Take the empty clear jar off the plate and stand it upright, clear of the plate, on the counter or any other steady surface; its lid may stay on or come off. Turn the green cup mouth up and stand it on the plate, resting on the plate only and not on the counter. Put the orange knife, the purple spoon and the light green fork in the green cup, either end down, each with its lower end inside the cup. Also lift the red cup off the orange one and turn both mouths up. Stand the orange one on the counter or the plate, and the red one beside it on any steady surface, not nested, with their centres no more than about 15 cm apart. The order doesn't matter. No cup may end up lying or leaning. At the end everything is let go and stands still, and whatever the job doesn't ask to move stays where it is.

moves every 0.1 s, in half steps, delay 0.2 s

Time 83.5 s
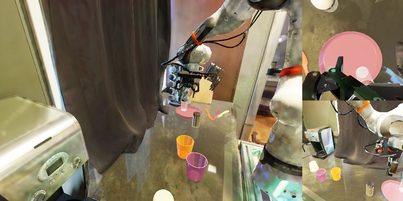C522 R559588479496600498405497532088e597465380

R516526607523500483500
R508524573515500487500
R506522544507498488500
R503520526503498490500
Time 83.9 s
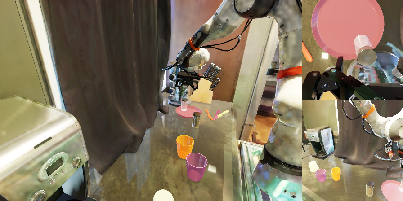C522 R563588497502599515405497532088e593469386

R501520516501498490500
R503520512501498490500
R503520510500498492500
R504520508500498494500
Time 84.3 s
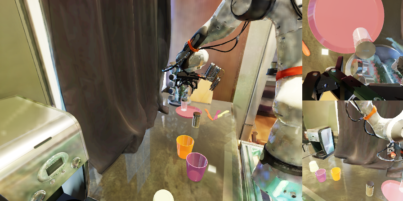C522 R563588500503599516405498532088e592471388

R502514508
R502508506
hold
hold
